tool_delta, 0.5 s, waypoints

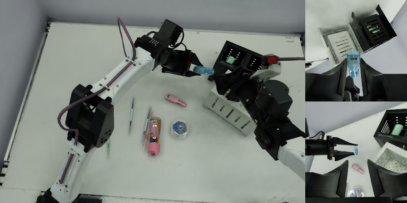R 222 635 364, -26 26 93, 85 52 9, 45. L 158 700 433, 62 76 18, 27 -43 86, 26. Camera 845, 1 91 41, 100 -1 0

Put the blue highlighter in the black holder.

R508493498503503500501 L480528480489496504474
